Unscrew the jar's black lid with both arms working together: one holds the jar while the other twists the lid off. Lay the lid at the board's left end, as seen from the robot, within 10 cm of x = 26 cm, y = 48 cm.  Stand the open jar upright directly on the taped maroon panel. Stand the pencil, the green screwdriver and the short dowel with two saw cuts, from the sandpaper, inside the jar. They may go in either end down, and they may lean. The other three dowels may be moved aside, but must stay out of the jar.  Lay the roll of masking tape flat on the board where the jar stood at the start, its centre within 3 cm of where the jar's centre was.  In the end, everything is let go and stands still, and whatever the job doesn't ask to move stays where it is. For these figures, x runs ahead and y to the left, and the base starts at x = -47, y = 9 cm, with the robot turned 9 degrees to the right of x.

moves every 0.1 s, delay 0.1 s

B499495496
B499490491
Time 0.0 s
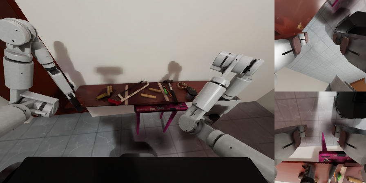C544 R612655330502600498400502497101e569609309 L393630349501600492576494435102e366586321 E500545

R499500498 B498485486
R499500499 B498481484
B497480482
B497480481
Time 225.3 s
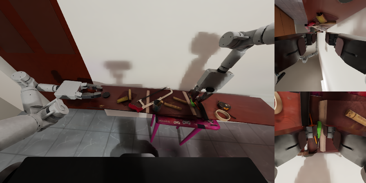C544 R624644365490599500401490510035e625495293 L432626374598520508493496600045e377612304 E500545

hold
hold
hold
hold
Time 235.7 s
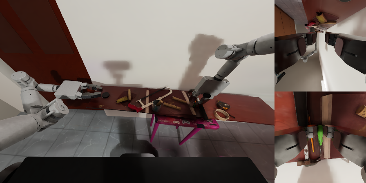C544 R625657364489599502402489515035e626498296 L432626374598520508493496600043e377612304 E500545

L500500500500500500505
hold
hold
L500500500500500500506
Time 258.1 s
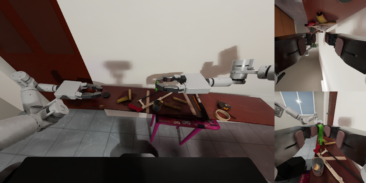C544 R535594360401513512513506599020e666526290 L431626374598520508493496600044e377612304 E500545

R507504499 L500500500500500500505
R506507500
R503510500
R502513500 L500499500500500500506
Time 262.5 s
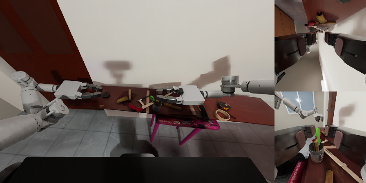C544 R541620360401512512512506599045e666543297 L431626374598520508493496600043e377612304 E500545

hold
hold
hold
L500500500500500500505
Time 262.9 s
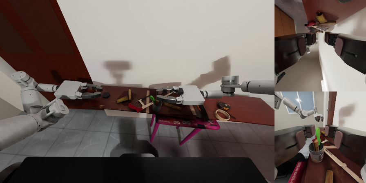C544 R541620360401512512512506599046e666543297 L431626374598520508493496600045e377612304 E500545

hold
hold
L500500500500500500506
hold
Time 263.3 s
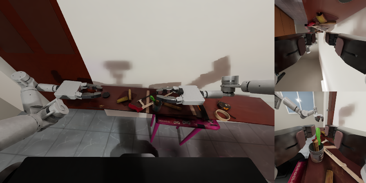C544 R541620360401512512512506599046e666543297 L431626374598520508493496600048e377612304 E500545

hold
L500500500500500500506
hold
hold
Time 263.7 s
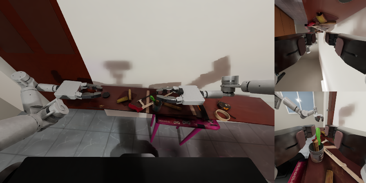C544 R541620360401512512512506599046e666543297 L431626374598520508493496600047e377612304 E500545

L500499500500500500505
hold
hold
hold
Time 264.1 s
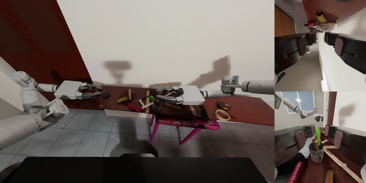C544 R541620360401512512512506599045e666543297 L431626374598520508493496600044e377612304 E500545

hold
hold
hold
hold
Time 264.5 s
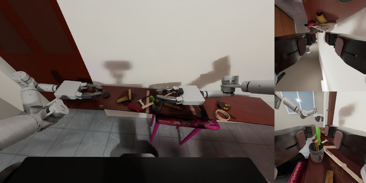C544 R541620360401512512512506599046e666543297 L431626374598520508493496600047e377612304 E500545

hold
hold
hold
hold
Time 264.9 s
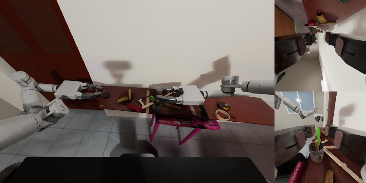C544 R541620360401512512512506599046e666543297 L431626374598520508493496600046e377612304 E500545

R505496500
R510493499 L500500500500500500505
R512492499
R511492499
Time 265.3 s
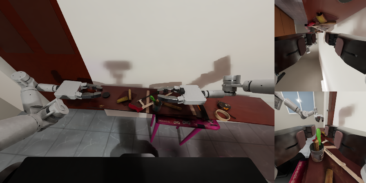C544 R543618359401512511512506599045e667542296 L431626374598520508493496600044e377612304 E500545

R511492500 L500500500500500500506
R512492499
R512492499
R511492500 L500500500500500500505
